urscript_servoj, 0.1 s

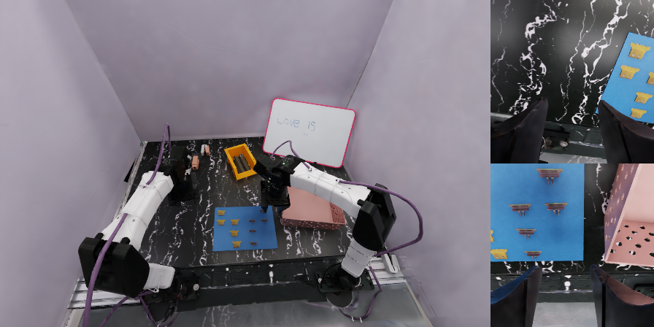R joints 44 102 87 -69 5 45, 234 -64 127, 15 1 -99, -2 -100 -1, 49. L joints -12 80 74 -68 -9 -23, 259 261 164, 31 9 -95, 23 -97 -2, 50. Camera -124 68 826, 64 -4 -76, -5 -100 1
servoj([0.7756, 1.7719, 1.5253, -1.2063, 0.0817, 0.7908]) # right
rq_move(109) # right
servoj([-0.2112, 1.3979, 1.2910, -1.1782, -0.1488, -0.4028]) # left
rq_move(108) # left

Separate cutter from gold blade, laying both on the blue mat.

servoj([0.6869, 1.6252, 1.4266, -1.1777, 0.1285, 0.6589]) # right
rq_move(107) # left
